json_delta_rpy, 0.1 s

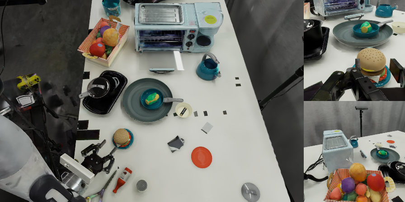R 440 -208 89, 79 57 -25, 58 -81 0, 52. Camera 519 -478 935, 17 42 -89, 93 -37 1

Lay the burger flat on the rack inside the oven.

{"arm": {"position": {"x": 8.0, "y": 5.2, "z": -5.8}, "grip": 0.99}}
